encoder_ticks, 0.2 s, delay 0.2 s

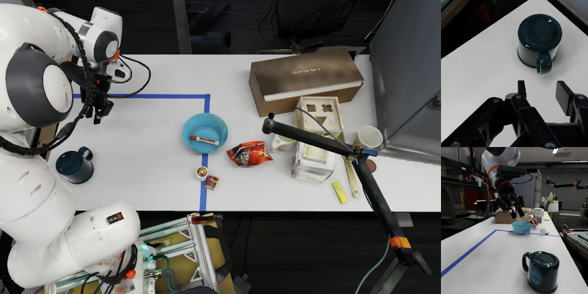R joints 8 16 -20 -118 27 99 29, 449 9 209, -40 47 -78, 81 58 -7, 40. Camera -167 -259 1012, 43 -13 -89, -28 -96 0
2138,2230,1819,704,2352,3178,2383,40

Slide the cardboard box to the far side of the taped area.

2052,2258,1790,719,2102,3337,2589,40
